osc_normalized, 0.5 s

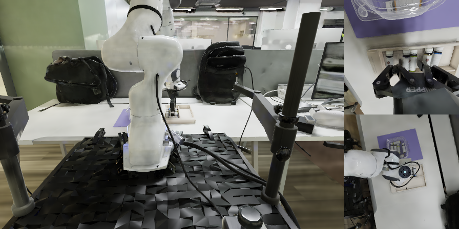R 521 -124 19, 0 0 -100, 99 -14 0, 58. Camera -641 -68 443, 94 -4 -35, -4 -100 0

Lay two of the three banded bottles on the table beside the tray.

[-0.001, 0.002, 0.002, 0.000, 0.000, 0.000, 0.91]
